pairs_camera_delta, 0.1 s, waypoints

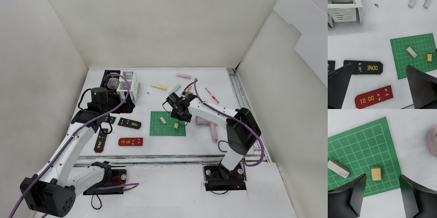R 100 51 872, 14 9 99, 95 27 -15, 55. L -198 -23 755, 30 -36 88, 95 5 -31, 88. Camera 852, 0 -52 -85

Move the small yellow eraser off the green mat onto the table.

R: position x=-10 y=+3 z=+1 rotation rx=-0.5 ry=+0.1 rz=+0.4 grip=-1 | L: position x=+0 y=+0 z=+0
